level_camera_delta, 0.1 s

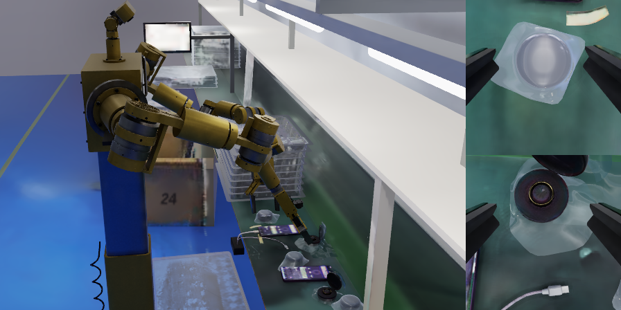R 258 927 1701, 50 86 10, 19 1 -98, 81. L 127 926 1893, 8 94 -33, -97 0 -23, 81. Camera 958, 0 34 94, 100 0 0

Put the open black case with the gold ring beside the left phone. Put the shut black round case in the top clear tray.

R501502500500499500501 L500503500500500500501
